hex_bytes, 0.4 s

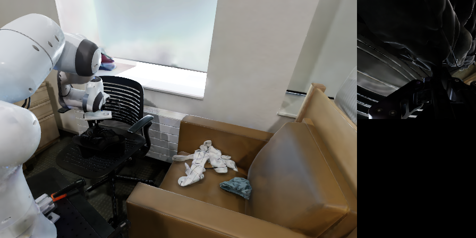R -461 627 998, -20 93 30, -92 -8 -38, 9. Camera 818, 3 49 87, 100 -6 0

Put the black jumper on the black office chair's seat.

8227D3988800800800FFB
